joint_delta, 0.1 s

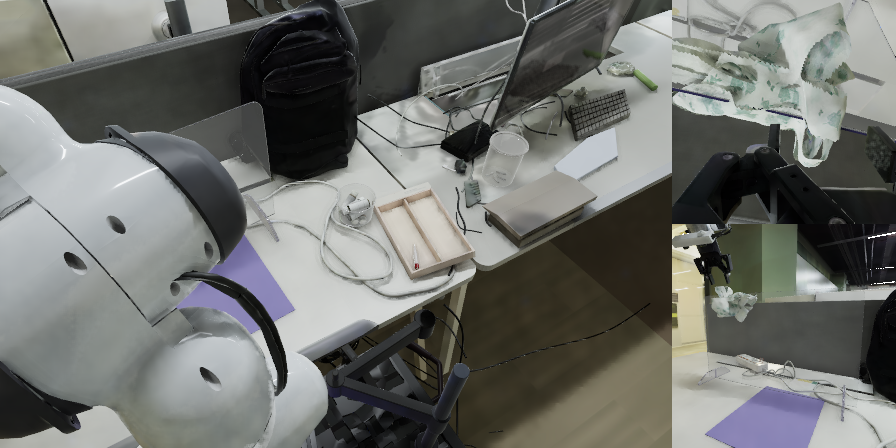R joints 8 -11 13 -127 -5 147 7, 580 213 447, 49 9 -87, -28 96 -6, 65. Camera -211 -25 981, 58 -33 -75, -50 -87 0

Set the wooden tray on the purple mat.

R501496500500501495500499
